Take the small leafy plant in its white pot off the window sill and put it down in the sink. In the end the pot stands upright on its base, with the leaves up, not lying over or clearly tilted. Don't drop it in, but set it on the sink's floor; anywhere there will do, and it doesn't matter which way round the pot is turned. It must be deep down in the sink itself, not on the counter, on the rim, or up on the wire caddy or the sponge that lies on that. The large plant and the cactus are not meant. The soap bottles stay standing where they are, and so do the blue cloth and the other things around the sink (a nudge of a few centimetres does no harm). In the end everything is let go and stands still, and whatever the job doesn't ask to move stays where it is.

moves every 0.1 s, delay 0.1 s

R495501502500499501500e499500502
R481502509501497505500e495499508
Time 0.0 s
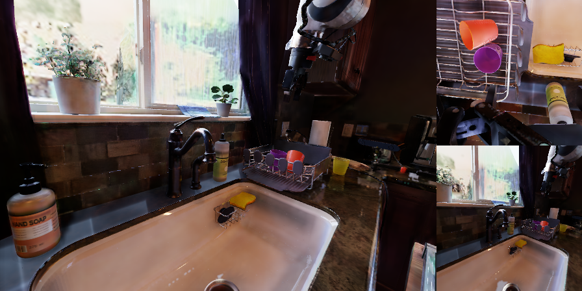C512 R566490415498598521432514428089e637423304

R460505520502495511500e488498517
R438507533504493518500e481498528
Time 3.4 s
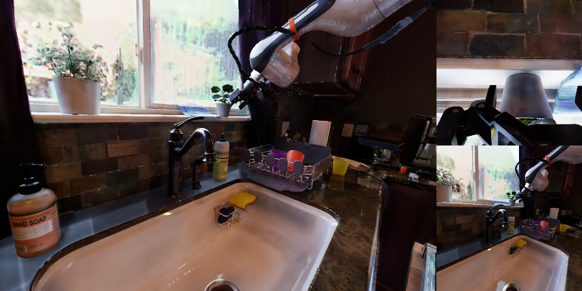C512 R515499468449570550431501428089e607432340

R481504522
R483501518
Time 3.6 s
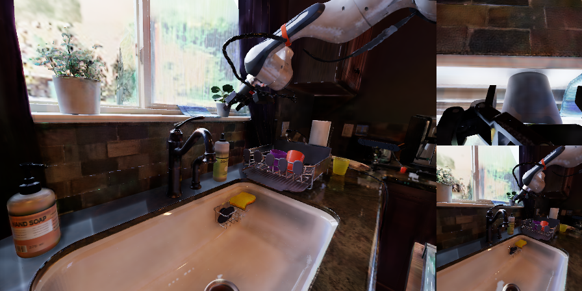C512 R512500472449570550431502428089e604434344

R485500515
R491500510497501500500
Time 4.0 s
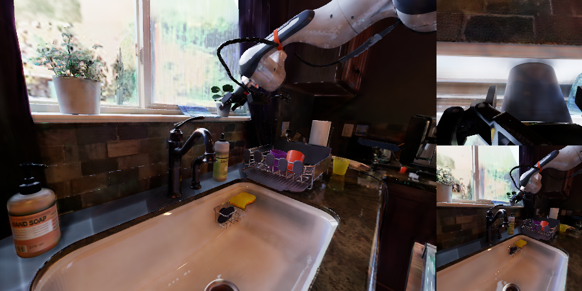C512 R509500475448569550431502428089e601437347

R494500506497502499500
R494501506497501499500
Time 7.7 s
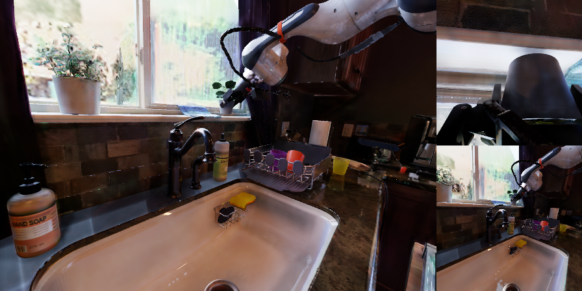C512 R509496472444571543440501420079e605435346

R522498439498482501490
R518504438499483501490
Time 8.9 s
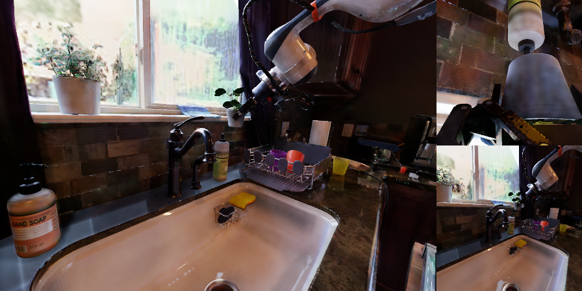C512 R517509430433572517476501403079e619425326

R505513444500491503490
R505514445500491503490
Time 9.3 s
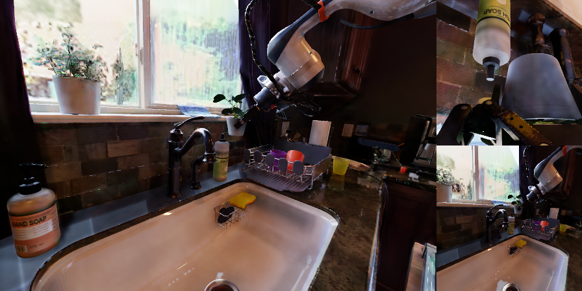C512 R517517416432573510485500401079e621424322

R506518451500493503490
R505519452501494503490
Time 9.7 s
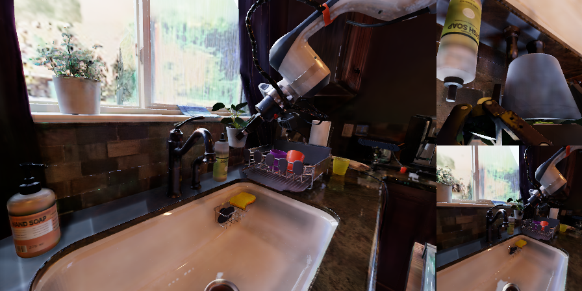C512 R516525403431573504493498400079e622423319

R505524459502496503490
R506525462502496503490
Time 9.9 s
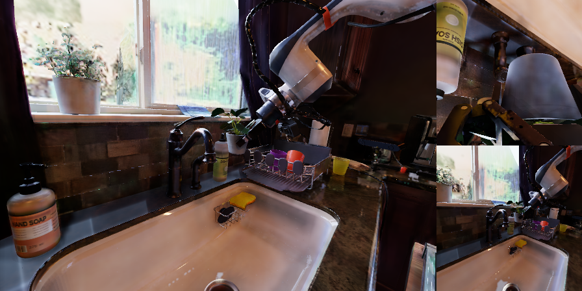C512 R516530398431572502496498400079e621423319

R506528464502497503490
R505531468502497502490
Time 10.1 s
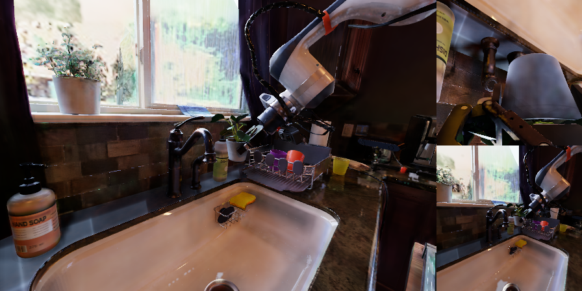C512 R517535392431572500498498400079e621423318

R504533471502498502490
R503538475
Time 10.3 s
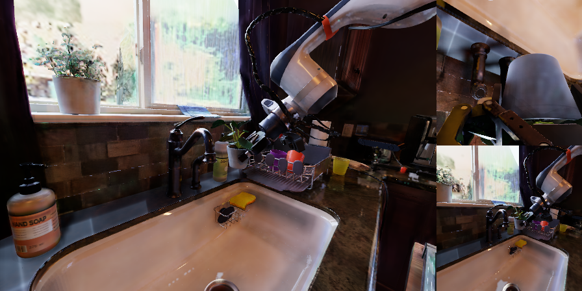C512 R517538389430572499499499400079e621423318

R501543479
R501545482501500501490
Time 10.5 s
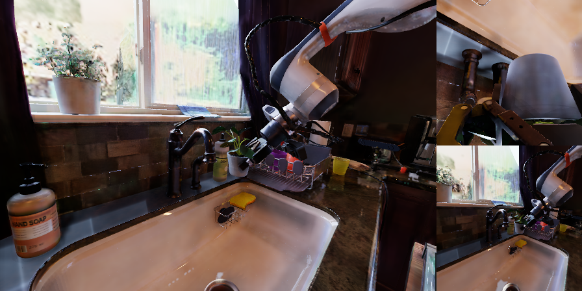C512 R517545384429571499501499400078e618424320

R501547485
R501548487
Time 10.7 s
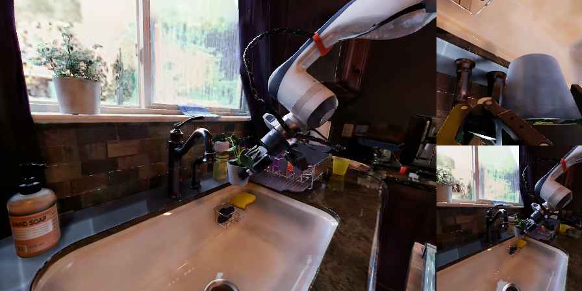C512 R518550382429571498501499400078e616424322

R500547489
R498547491
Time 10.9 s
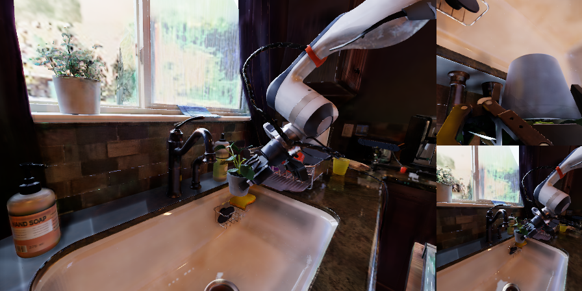C512 R519559379429571498501499400078e612426326

R496547493502500500490
R495546495
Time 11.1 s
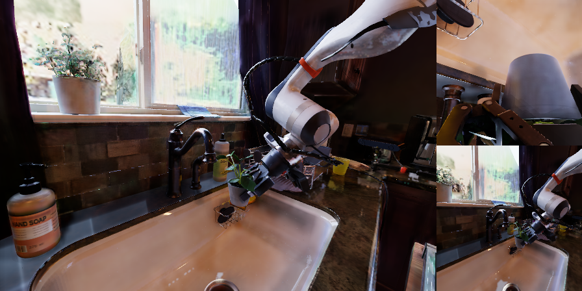C512 R519566377430571498501499400078e608428330

R494548496
R494548497
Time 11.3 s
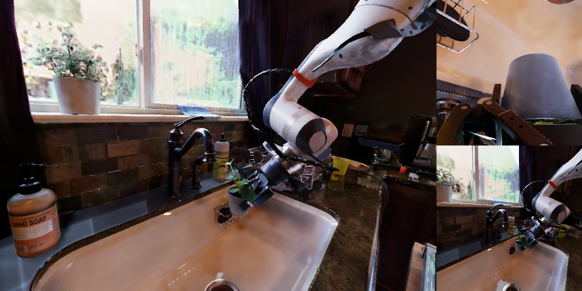C512 R519573376431572498502499400078e603430334

R494548498
R495549500
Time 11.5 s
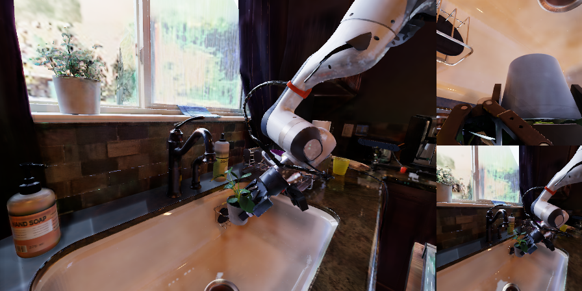C512 R519580374431572497502499400078e599434338

R495549502
R496549503e458530511
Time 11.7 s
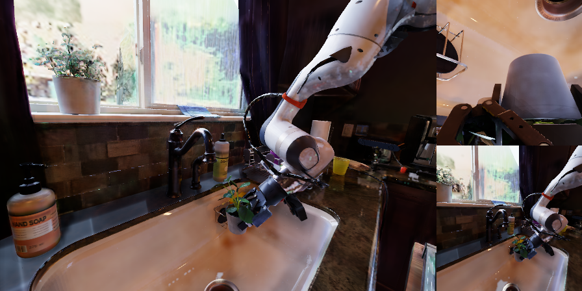C512 R519587373430572497502498400078e595438342

R496549503e451532499
R496550503
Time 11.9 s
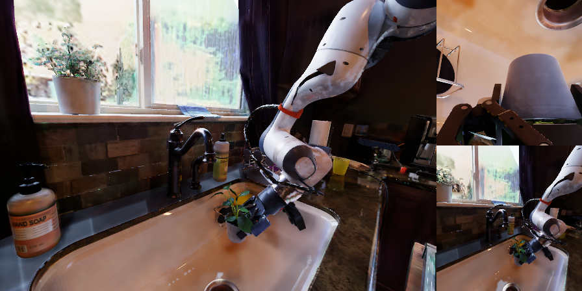C512 R519595373430571497502497400078e589442343

R495548502
R495548503503500501490
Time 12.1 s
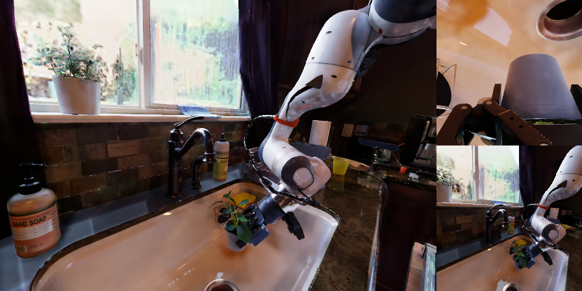C512 R519602372430572496502497400078e581447342

R497546506503501501490
R498541509504501502490e461538488
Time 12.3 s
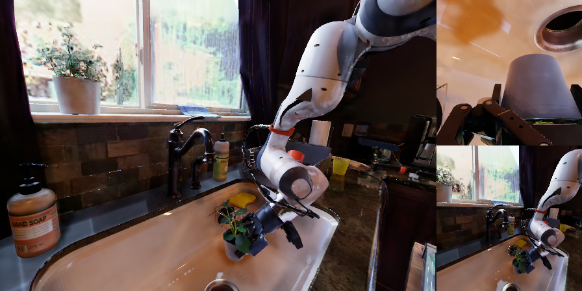C512 R518609371431572495503496400078e575452341

R499529511504502502490e469529485
R499522511504501502490
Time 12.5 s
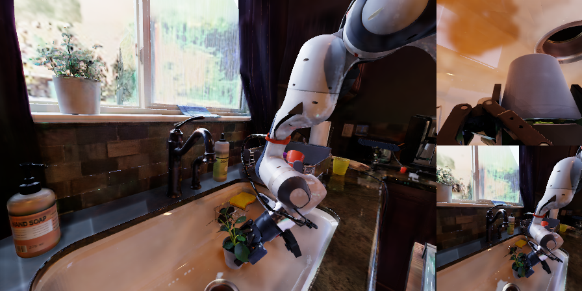C512 R518616371430572495503496400078e570457340

R497517509504502501490
R496512509503502502490e480519479
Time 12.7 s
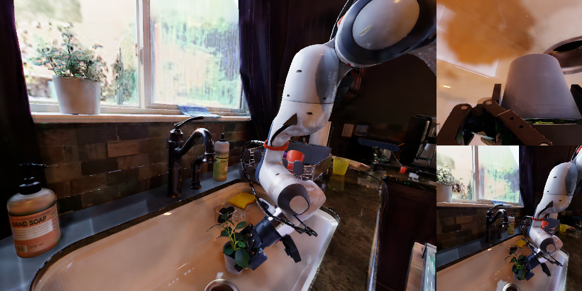C512 R519619371431572495504497400078e568460339

R496510510503503502490e480518476
R498508510503503502490
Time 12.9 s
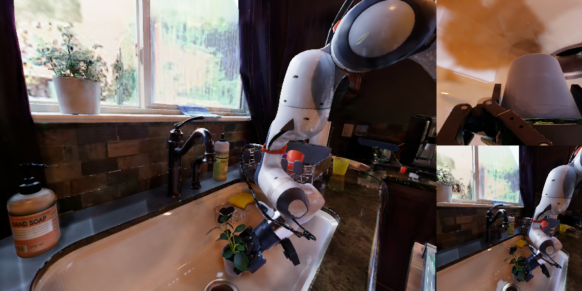C512 R518621371431572496504497400078e565464337

R497505508503502502490
R497504507503502502490e484514474
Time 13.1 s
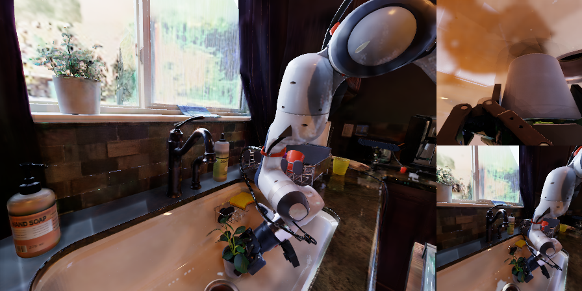C512 R518623371431572495504498400078e563466335

R497503510502503503490e484515472
R498504511502503502490
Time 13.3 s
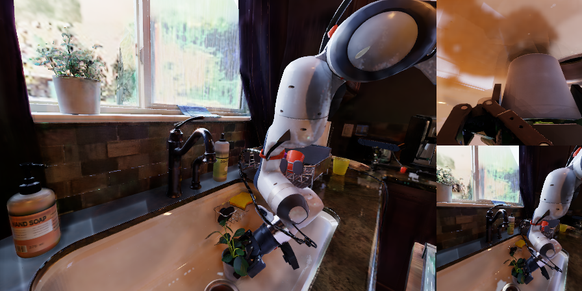C512 R518624371431572496504498400078e561468332

R498505509503503502490
R497502508503503502490e489513477
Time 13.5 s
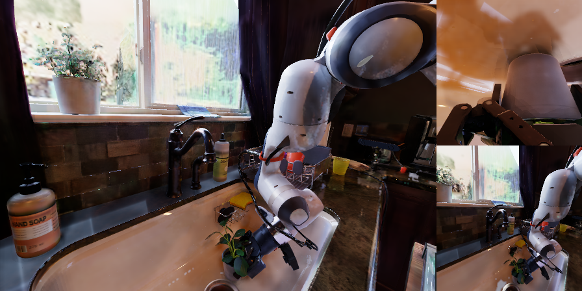C512 R518625371431572496504498400078e559469330

R499502509502503501490e491511482
R501502509502502501490
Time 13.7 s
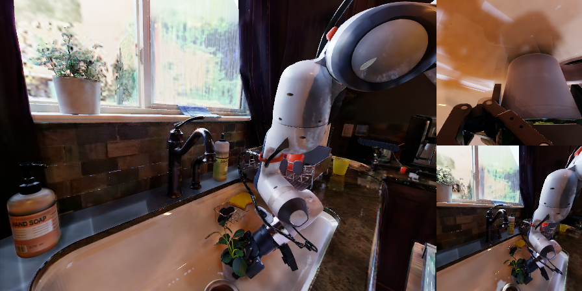C512 R517625371430571496504498400078e558470328

R502502509502502501490
R502502508502502501490
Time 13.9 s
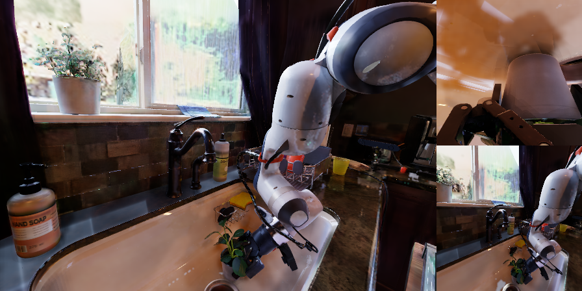C512 R517625371430571496504498400078e558470327

R502502508502503501490
R502502507502502501490
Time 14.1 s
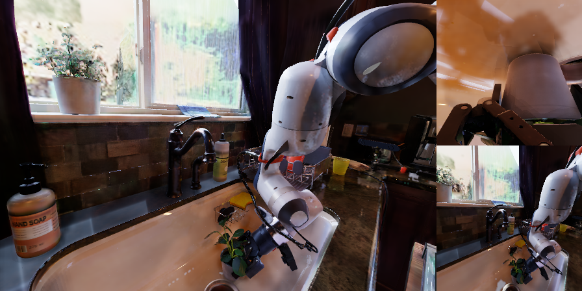C512 R517625372429571497503498400078e557471326

R503502505
R503502503
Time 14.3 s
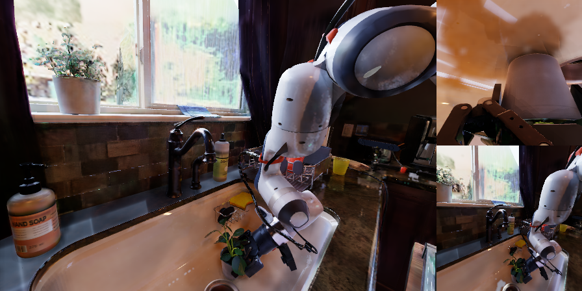C512 R517625373429570498502499400078e557472325

R503502501
R503502500
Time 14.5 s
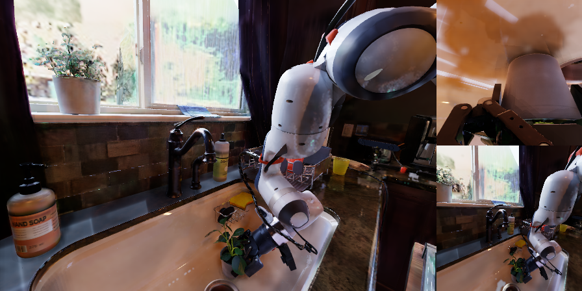C512 R517625373429570498502500400078e557472325

R503502500
R503502500
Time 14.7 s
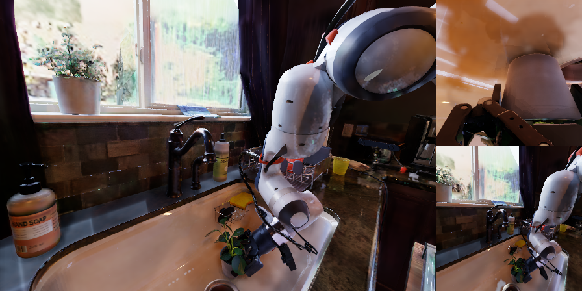C512 R517625373429570498502500400078e557472325

R503502500
R503502500
R503502500
R503502500
R503502500
R503502500500501499514
R503502500500501499510
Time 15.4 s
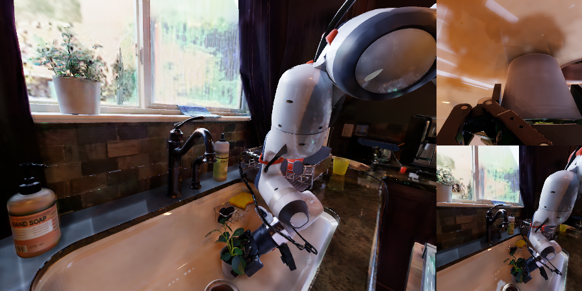C512 R517625374429570499502500400078e557472325

R503502500500500499510
R503502499500500499508
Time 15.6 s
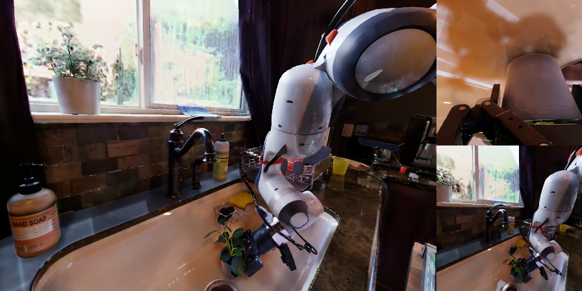C512 R518626374429570499502500400085e557472325

R499498499
R494493500
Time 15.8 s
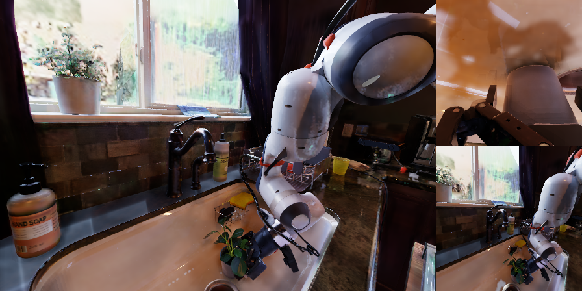C512 R519627373430572499502500400088e556474325

R492491500
R494492499
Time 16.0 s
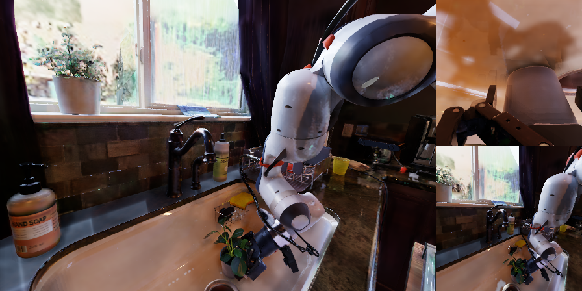C512 R519627374430571499502500400088e556474325

R497493499
R499493498
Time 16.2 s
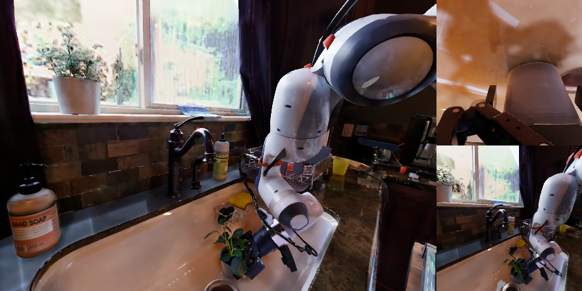C512 R518627374430571499502500400088e556474325

R500494499
R508493499
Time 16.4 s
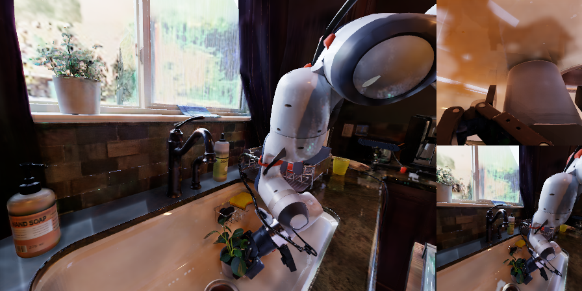C512 R517626374429571499502500400088e556473325

R517494499
R527490499e500494487
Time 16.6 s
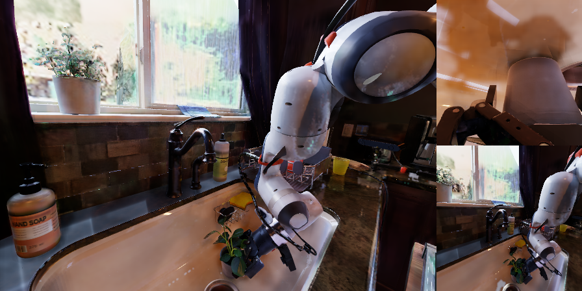C512 R518626374429571499502500400088e556473325

R534485499e500494482
R529471498
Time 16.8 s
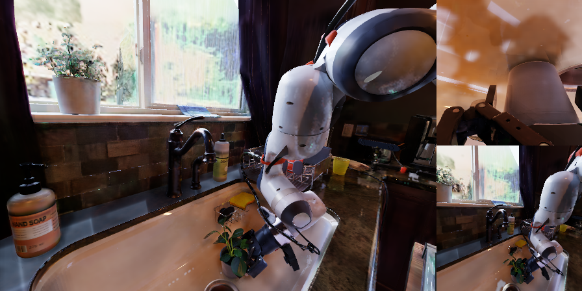C512 R522625375430571500501500400088e556472323

R522460495
R511447493e519459475
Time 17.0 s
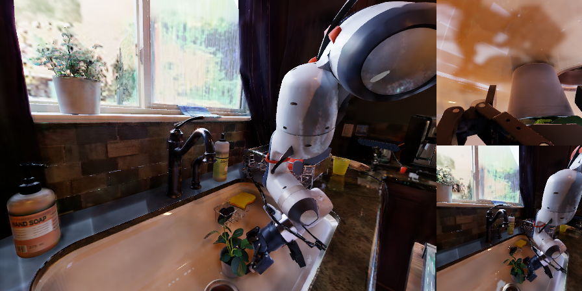C512 R526621376431572501500502400088e557470320

R505436491498498502500e528448475
R502428491498498502500
